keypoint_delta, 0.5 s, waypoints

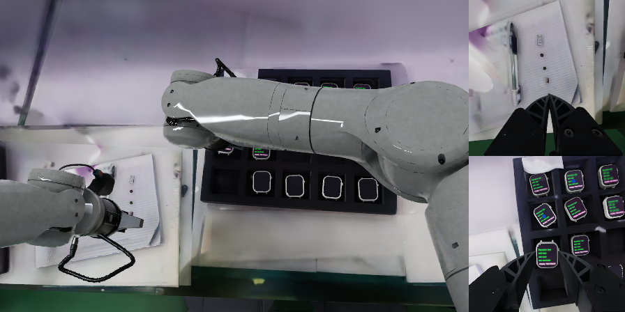R -129 794 241, 4 99 11, 98 -2 -19, 37. L -339 802 82, 0 100 0, 99 0 -12, 5. Camera 846, -13 96 26, 99 14 0

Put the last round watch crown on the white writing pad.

R500520499506500499492501502 L500510500495499500504499499
